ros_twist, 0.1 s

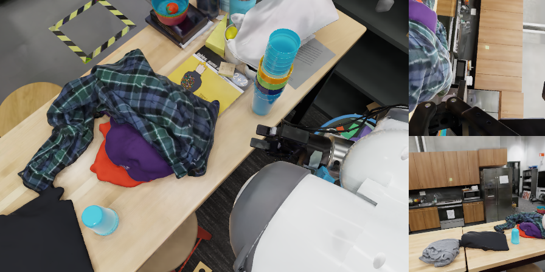R 404 247 259, -43 90 2, -7 -5 100, 88. Camera 123 149 909, 30 26 -92, 65 -76 0

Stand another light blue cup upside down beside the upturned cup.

twist: {linear: {x: 0.110, y: -0.031, z: 0.023}, angular: {x: 0.33, y: -0.36, z: -0.12}}
gripper: {position: 0.088}
